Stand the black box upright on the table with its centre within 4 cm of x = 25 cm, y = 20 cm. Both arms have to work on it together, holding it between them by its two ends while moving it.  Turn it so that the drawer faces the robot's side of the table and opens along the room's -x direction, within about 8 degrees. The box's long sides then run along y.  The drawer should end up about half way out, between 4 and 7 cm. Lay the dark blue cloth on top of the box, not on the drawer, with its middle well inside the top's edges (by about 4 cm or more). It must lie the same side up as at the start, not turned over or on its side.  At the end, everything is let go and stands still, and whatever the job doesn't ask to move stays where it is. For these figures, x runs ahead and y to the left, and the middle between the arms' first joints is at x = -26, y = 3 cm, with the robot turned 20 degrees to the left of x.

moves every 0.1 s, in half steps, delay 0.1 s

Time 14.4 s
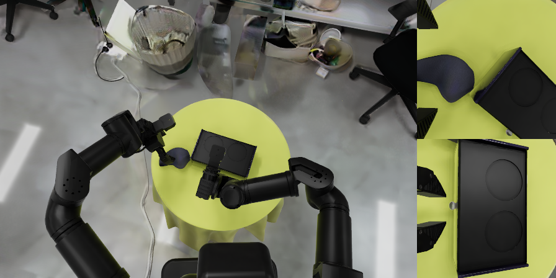C566 R507799341512592538595500468038e578719305 L458794367529595512536500407108e410690294

R495522508e476482508 L492536499500512500500
R499514512 L494538496500510502500
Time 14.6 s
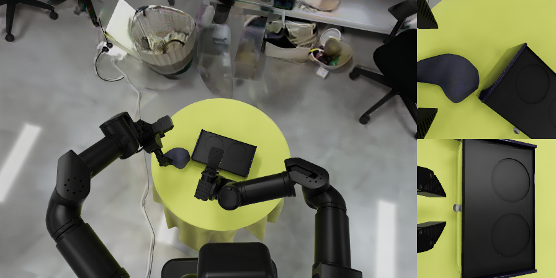C566 R506802340512592537595501468038e576719306 L456797367530595510532500405108e409691294

R499512510504502500500 L494530496498508502500
R498512506 L496524496498506502500e500524502
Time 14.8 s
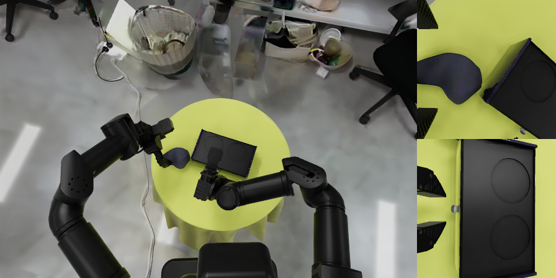C566 R506804341512592538595500468038e574718306 L456800367530595509529500404108e410694295

R496510504e484488505 L496520498500504502500e498522500
R496508504e484484505 L500518498500504498500
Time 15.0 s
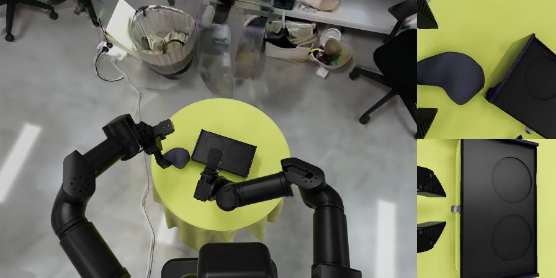C566 R506805341512592538594501467038e574718306 L456802367530595508526500404108e410696295

R499504508 L498516500
R501506508 L496516500500504500500
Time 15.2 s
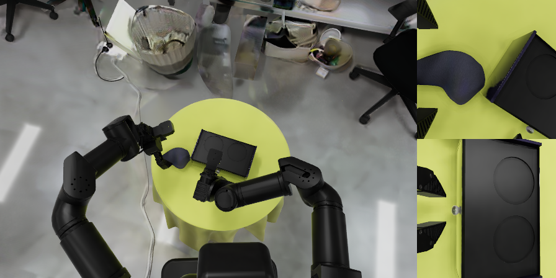C566 R505806341512592538595501468038e572717306 L456804367531595508525500403108e410697295

R498504506 L500512500
L500508498
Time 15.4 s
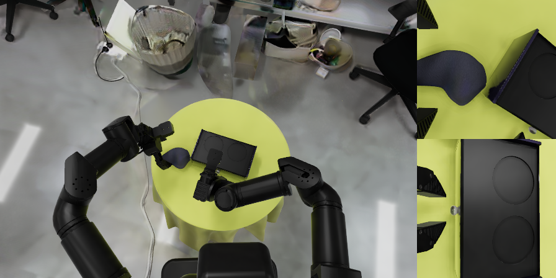C566 R505807342513591539594501467038e572717306 L456805367531595507524500403108e411698296

L498504498
hold
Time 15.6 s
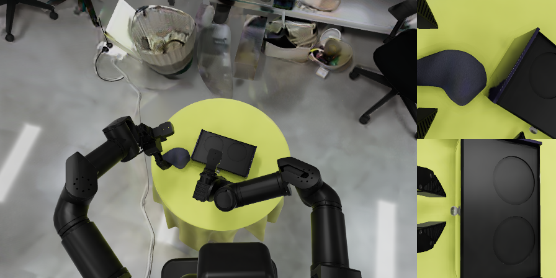C566 R505807342513591539594501467038e572717306 L456806367531595507524500403108e411699296

hold
R500500506 L500504498500506502500
R503504508 L502506498500510502500
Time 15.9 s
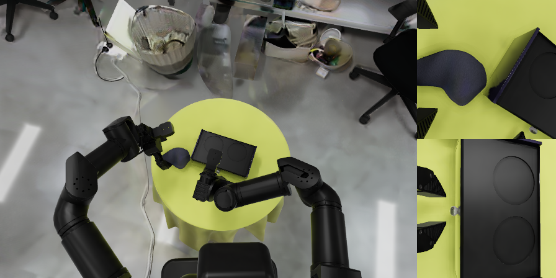C566 R505808342513591539594501467038e572717306 L456806367531595507522500402108e411699296

R505508512 L508518497500512500500
R507510512 L510528499500512500500
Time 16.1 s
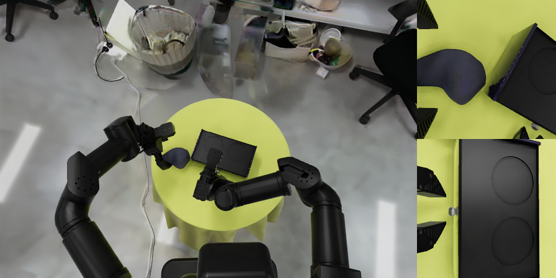C566 R505808343512591539595501467038e572717306 L457806367531595506519500402108e412699296

R509508509 L508526497500508502500
R509506507e498490502 L504522498
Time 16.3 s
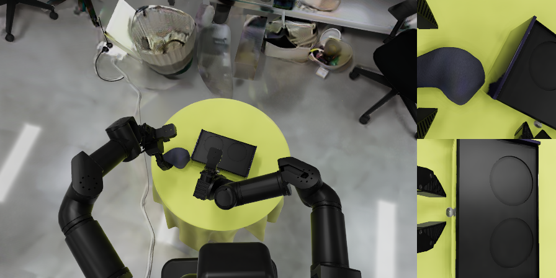C566 R506809344512591539595501468038e572718306 L458809367531595505515500401108e413701297

R507504508e496490504 L502518500500502500500
R505500510 L504518500
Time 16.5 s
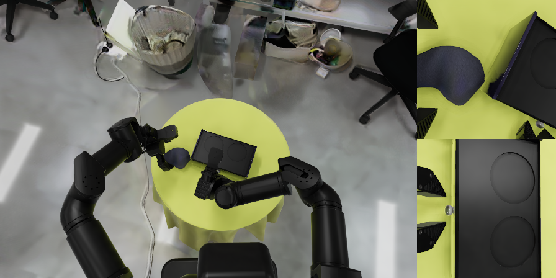C566 R507810344513592538594501467038e572717306 L458811366531595505514500401108e414703298

R503500508 L504516500
R502502506 L506516500
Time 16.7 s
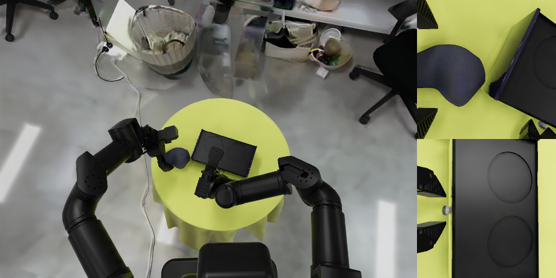C566 R507810345512591539594501467038e572717307 L459813366531595504514500401108e415704298

R502502506 L504514502500502502500
R502502506 L504512502
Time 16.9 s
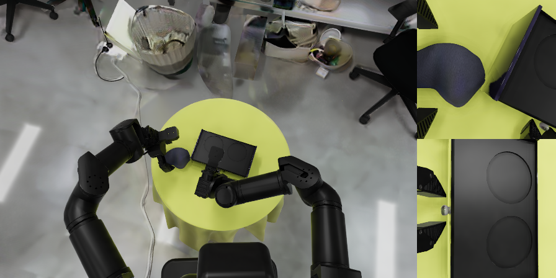C566 R507810345512591539594501467038e572717307 L459814366531595504513500401108e416705298

R502502504 L502506502
hold
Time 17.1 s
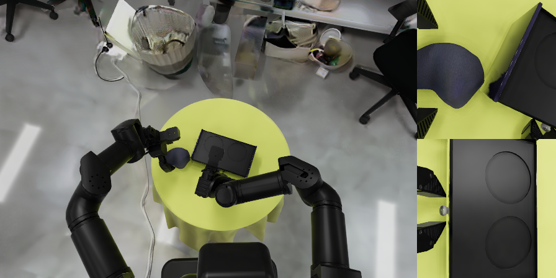C566 R507810346512591539594501467038e572717307 L459815366531595504513500401108e416705299

hold
hold
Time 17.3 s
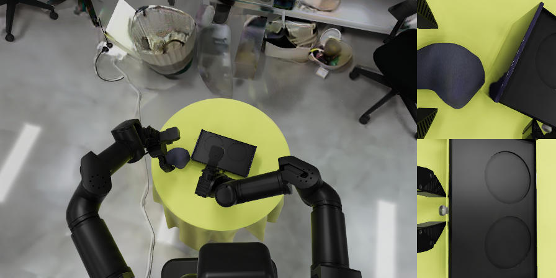C566 R507810346513591539594501467038e572717307 L459815367530595504513500401108e417705299

hold
R502500500500500498472 L502500500500500500460
R500500500500500500472 L502500500500500500460
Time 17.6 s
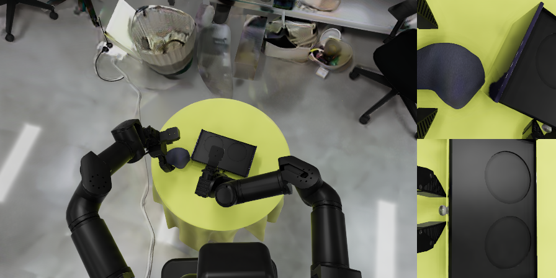C566 R507810346513591539594501467036e572717307 L459815367530595504513500401107e417705299

R500498500500500500477 L500500500500500500460
R500498500500500500491 L500500498500500500472
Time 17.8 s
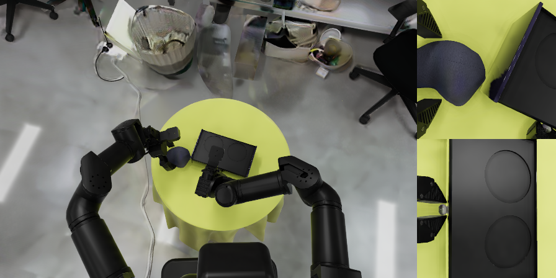C566 R507810346513591539594500467017e572717307 L460815367531595504513500401074e417705299

R493498484500500500493 L500500498500500500487
R488500469500500500493 L498500498500500500491
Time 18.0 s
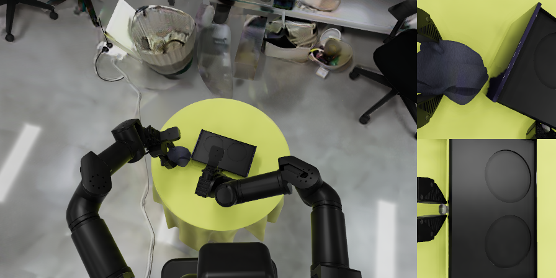C566 R507810346513591539594500467017e572717307 L460815367531595504513501401069e417705299

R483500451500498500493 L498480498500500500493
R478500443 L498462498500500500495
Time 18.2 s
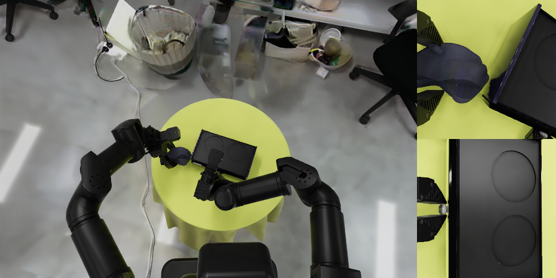C566 R506810342513591539594500467017e571717306 L460814366531595504513500401065e416705299

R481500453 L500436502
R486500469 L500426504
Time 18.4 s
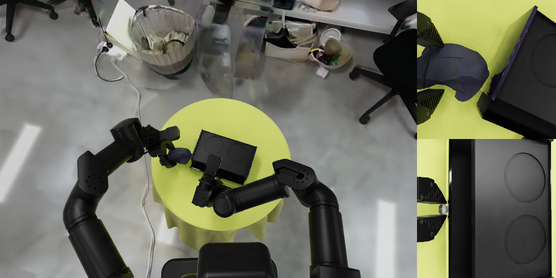C566 R505810337513591538594500467017e570718306 L460810366530595504513500401063e415702298

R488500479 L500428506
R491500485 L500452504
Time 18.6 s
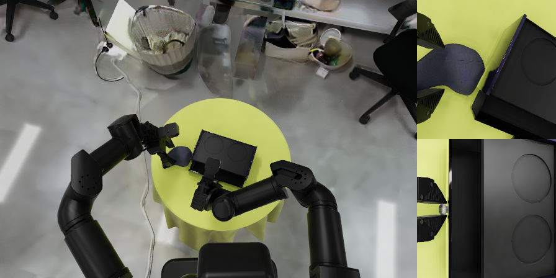C566 R504810334513591538594500467017e569719306 L460803366531595504513500401062e413698297

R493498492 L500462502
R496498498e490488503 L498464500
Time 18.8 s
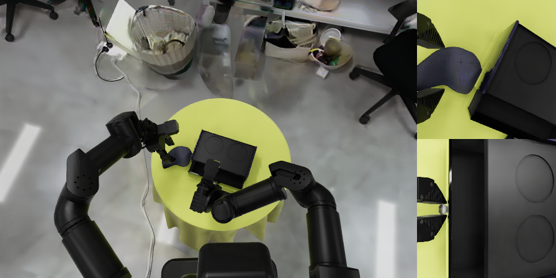C566 R503810333513591538594500467017e568719306 L460799366531595504512500401061e412695296

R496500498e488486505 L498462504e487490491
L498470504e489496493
